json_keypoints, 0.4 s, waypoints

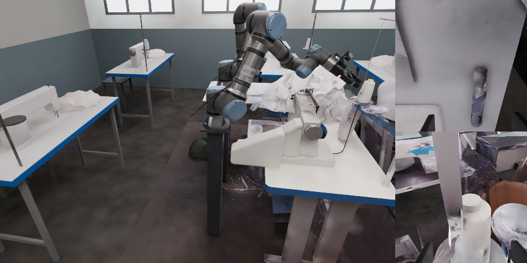R 757 -160 366, 78 -37 -50, -42 -91 0, 87. L 146 583 59, -45 -2 -89, 2 -100 1, 87. Camera 144 -1607 812, -17 86 -48, 98 18 -2
{"right": {"points": [663.3, -116.4, 426.7, 779.8, -111.8, 366.2, 734.7, -208.7, 366.3]}, "left": {"points": [199.5, 584.5, 166.1, 147.0, 529.1, 59.2, 144.7, 636.0, 58.4]}}

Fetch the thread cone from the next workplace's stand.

{"right": {"points": [635.9, -103.8, 443.0, 752.5, -98.9, 382.4, 707.1, -196.4, 382.6]}, "left": {"points": [257.9, 755.8, 206.8, 198.4, 689.7, 110.0, 182.0, 795.6, 107.2]}}
